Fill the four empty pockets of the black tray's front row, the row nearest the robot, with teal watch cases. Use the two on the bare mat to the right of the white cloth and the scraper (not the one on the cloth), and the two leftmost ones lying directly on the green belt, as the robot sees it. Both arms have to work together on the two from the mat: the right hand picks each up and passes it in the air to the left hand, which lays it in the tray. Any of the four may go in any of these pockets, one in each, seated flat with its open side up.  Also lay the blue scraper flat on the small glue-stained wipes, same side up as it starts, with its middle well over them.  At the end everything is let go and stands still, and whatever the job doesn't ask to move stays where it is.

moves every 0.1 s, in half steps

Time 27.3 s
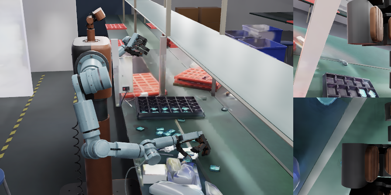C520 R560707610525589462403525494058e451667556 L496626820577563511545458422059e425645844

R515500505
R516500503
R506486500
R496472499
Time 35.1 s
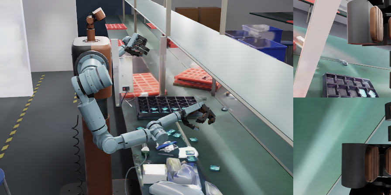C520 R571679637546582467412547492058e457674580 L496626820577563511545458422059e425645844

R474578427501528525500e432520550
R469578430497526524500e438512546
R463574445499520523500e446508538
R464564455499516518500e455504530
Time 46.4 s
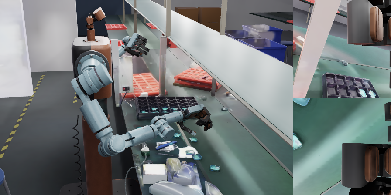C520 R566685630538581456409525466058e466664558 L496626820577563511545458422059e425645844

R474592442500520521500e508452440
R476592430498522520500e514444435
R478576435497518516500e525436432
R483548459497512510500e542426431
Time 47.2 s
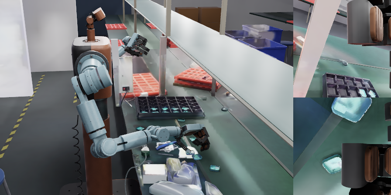C520 R560703617520585451403511480058e459665556 L496626820577563511545458422059e425645844

Re572412428
Re572412428
R503506490500496500500
R506512479500490500500
R509514469500488500500
R509514469498488499500
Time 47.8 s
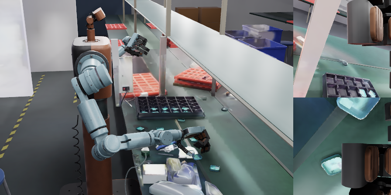C520 R561705614523586454404511473058e463659549 L496626820577563511545458422059e425645844

R508510475496490499500
R504510487
R502514494
R500514500e509494499
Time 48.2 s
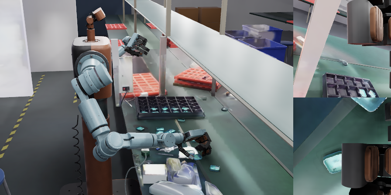C520 R562708611525585454406511469058e466654546 L496626820577563511545458422059e425645844

R500508500e509492499
R499510502503502503490
R505504504500500500490
R503502503500500500485
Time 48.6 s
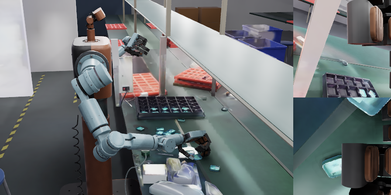C520 R562709612525585454405511470047e467654546 L496626820577563511545458422059e425645844

R502500501500500500490
hold
hold
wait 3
R496478507
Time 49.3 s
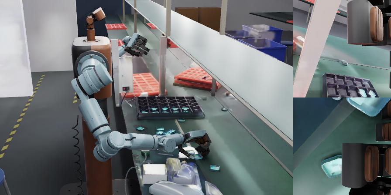C520 R562708612525585453405511470040e467654546 L496626820577563511545458422059e425645844

R491456514
R493424515
R495402511
R498438508
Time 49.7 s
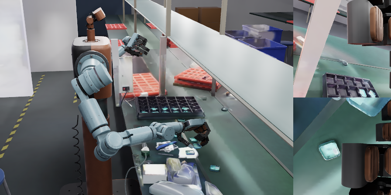C520 R561693614525585454405511470040e465654545 L496626820577563511545458422059e425645844

R501482502
hold
hold
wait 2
R501502502e502500501
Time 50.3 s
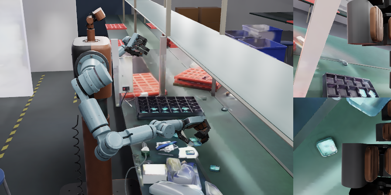C520 R561692615525585454405511470040e466654545 L496626820577563511545458422059e425645844

R507508511502498499500e510496503
R517514518505496497500e521492506
R526520525507494496500e531488509
R531522528506492494500e538486514
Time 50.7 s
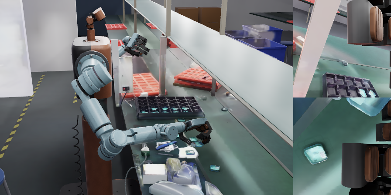C520 R565696619528587459407514467040e471652546 L496626820577563511545458422059e425645844

R532526526504488493500e543482515
R532528525506486494500e549476517
R533528516502482492500e551472518
R527528508502478494500e550468520
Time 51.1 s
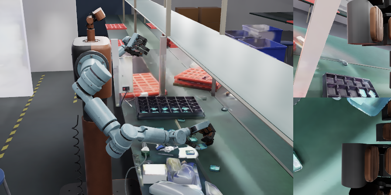C520 R571702624536587468412520457040e481647550 L496626820577563511545458422059e425645844

R524522497498476493500e549466519
R520520483495476496500e546466520
R515516473492474500500e542464519
R511510464489474501500e538466518
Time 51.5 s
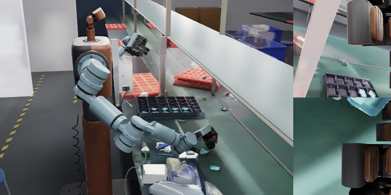C520 R574706621543586473422520440040e490639554 L496626820577563511545458422059e425645844

R507506458489478501500e533468516
R503502457489480503500e527470513
R502500459488484505500e522476511
R502496467491490503500e515482507
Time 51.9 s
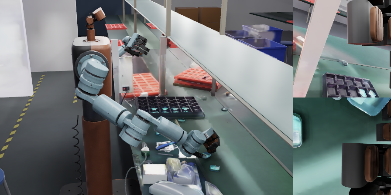C520 R574707612544585472431512429040e495634556 L496626820577563511545458422059e425645844

R500498479495494503500e507490504
R500498492e503496503
hold
hold
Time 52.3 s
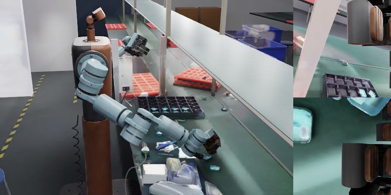C520 R574707610544585471432510428040e496633557 L496626820577563511545458422059e425645844

hold
hold
R501512498
R501524498
R500520500
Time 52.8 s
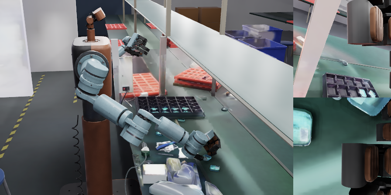C520 R574709610544585472432511427040e496635559 L496626820577563511545458422059e425645844

R499508502500500500512
R499502502500500500512
R498500499500500500516
R497496495500500500513e506486495
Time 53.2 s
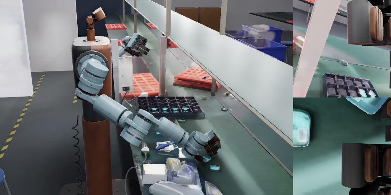C520 R574709610544585472432511428054e497634559 L496626820577563511545458422059e425645844

R497484495500500500507e506474487
R497478495
R501448498
R500422500
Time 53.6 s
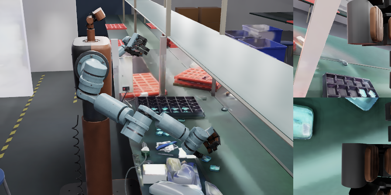C520 R574702610544585471432510427059e497628554 L496626820577563511545458422059e425645844

R502446499
R501484498
hold
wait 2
R501498502e500500500
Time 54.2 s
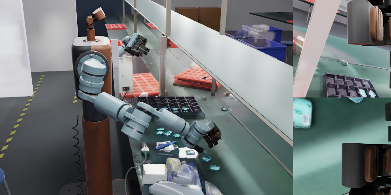C520 R574697610544585472432511427059e496624551 L496626820577563511545458422059e425645844

R508492507504502495500e500502500
R515486513505506491500e496504499
R520482517507510490500e495506496
R526474518510514486500e495508496
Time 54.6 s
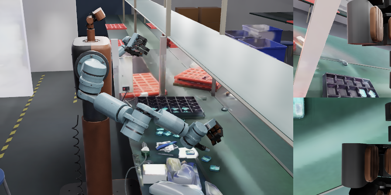C520 R578693612549583472429519432059e496625550 L496626820577563511545458422059e425645844

R526474516509518486500e493510496
R527472513509520486500e491512495
R529472509510522486500e491514495
R527476502508526488500e489516495
